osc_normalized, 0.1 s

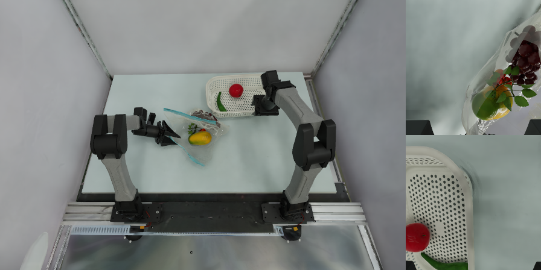R 427 -197 131, 36 0 -93, -93 -3 -36, 41. L 318 154 49, 10 -86 -50, 49 -40 78, 31. Camera -177 1 955, 50 3 -87, 0 -100 -3

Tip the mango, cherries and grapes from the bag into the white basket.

[0.038, -0.005, -0.055, -0.005, 0.018, 0.007, -0.09, -0.026, 0.015, 0.009, 0.000, 0.000, 0.000, 1.00]
